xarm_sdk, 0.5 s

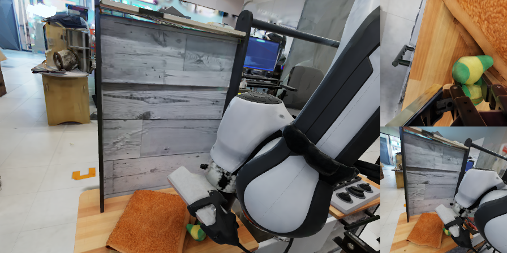R 543 279 130, 14 5 -99, 93 34 14, 29. Camera 256 483 525, 84 -38 -37, -36 -92 14
arm.set_servo_cartesian([542.7, 278.8, 130.1, 171.7, 0.1, 110.3])
arm.set_gripper_position(278)

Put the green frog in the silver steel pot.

arm.set_servo_cartesian([541.5, 199.2, 192.6, 171.1, 0.1, 113.6])
arm.set_gripper_position(0)
